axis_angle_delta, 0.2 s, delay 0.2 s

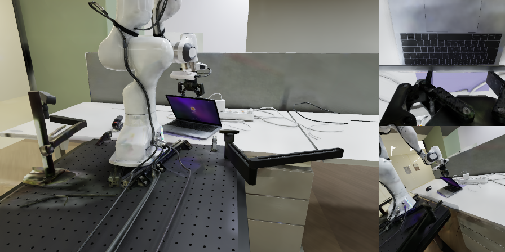R 486 -97 155, 10 -3 -99, 33 95 1, 84. Camera -780 -333 438, 93 18 -31, 19 -98 0

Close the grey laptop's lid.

position: -7.9 2.3 -7.6; rotation: -0.67 -0.59 0.45 1.3
